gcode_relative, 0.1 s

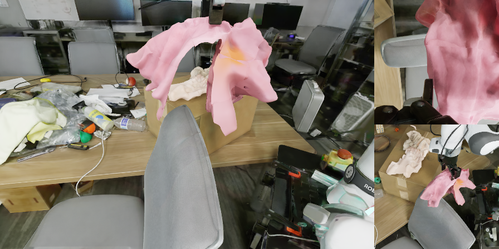R 443 150 597, 0 0 -100, -57 82 0, 70. Camera 297 518 633, 37 -73 -57, -88 -47 3

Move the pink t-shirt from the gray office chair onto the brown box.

G91 G1 X3.8 Y-12.2 Z-0.2 A0.0 B0.0 C1.0 S30.0
